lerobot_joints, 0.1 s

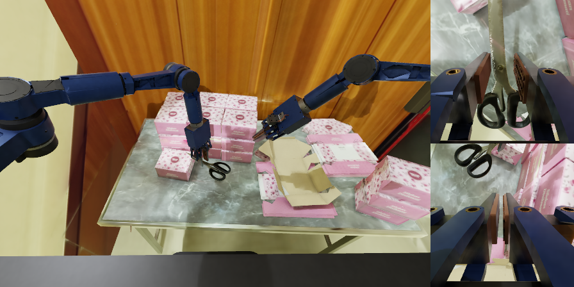R joints -2 29 -96 122 46 -66, 479 -152 255, 15 55 -82, 96 12 26, 4. L joints -2 86 -42 73 -77 78, 474 45 135, -6 -7 -100, 79 -61 0, 24. Torso joints 57. Base. Camera 19 0 720, 68 0 -73, -1 -100 0
{"right_j1.pos": -2.4, "right_j2.pos": 29.0, "right_j3.pos": -95.5, "right_j4.pos": 122.1, "right_j5.pos": 45.6, "right_j6.pos": -65.7, "right_grip.pos": 5, "left_j1.pos": -1.5, "left_j2.pos": 86.1, "left_j3.pos": -41.5, "left_j4.pos": 72.8, "left_j5.pos": -76.6, "left_j6.pos": 78.2, "left_grip.pos": 32, "t1.pos": 56.7, "forward.pos": 0.0, "left.pos": 0.0, "turn_left.pos": 0.0}

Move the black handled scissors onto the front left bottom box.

{"right_j1.pos": -2.4, "right_j2.pos": 29.0, "right_j3.pos": -95.5, "right_j4.pos": 122.1, "right_j5.pos": 45.6, "right_j6.pos": -65.7, "right_grip.pos": 5, "left_j1.pos": -1.0, "left_j2.pos": 83.9, "left_j3.pos": -43.5, "left_j4.pos": 73.0, "left_j5.pos": -76.1, "left_j6.pos": 76.7, "left_grip.pos": 4, "t1.pos": 56.7, "forward.pos": 0.0, "left.pos": 0.0, "turn_left.pos": 0.0}
